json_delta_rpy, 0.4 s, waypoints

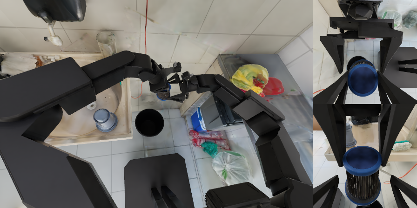R 470 -5 119, 1 95 -31, 100 -1 1, 84. L 467 11 160, 0 -62 -79, -100 0 0, 46. Camera 184 153 623, 39 -17 -90, -13 -98 12

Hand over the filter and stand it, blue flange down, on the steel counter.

{"right": {"position": {"x": -3.7, "y": 10.9, "z": -4.7}, "rotation": {"roll": 0.1, "pitch": 0.5, "yaw": 0.8}, "grip": 0.44}, "left": {"position": {"x": -0.1, "y": -0.1, "z": 0.1}, "grip": 0.34}}
